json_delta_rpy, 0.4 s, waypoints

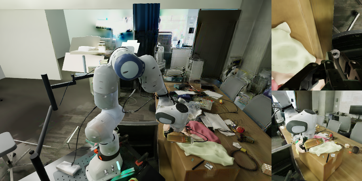R 403 -149 365, 16 19 -97, -69 72 2, 19. Camera -234 -537 1097, 56 70 -44, 78 -62 0

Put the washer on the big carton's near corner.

{"arm": {"position": {"x": 26.4, "y": -101.3, "z": -38.8}, "rotation": {"roll": 0.0, "pitch": 0.0, "yaw": -40.9}, "grip": 0.00}}
